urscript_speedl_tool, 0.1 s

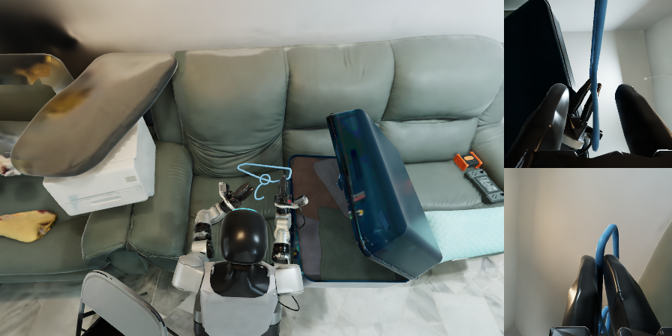R 107 913 546, 3 -64 76, 21 75 63, 6. L -22 963 537, 78 -34 52, -28 -94 -20, 40. Camera 1846, -1 84 54, 100 1 0

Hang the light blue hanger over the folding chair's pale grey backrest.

speedl(in_tool([0.000, 0.000, 0.000, 0.00, 0.00, 0.00]), a=5) # right
rq_move(255) # right
speedl(in_tool([0.000, 0.006, 0.004, 0.00, 0.00, 0.00]), a=5) # left
rq_move(127) # left
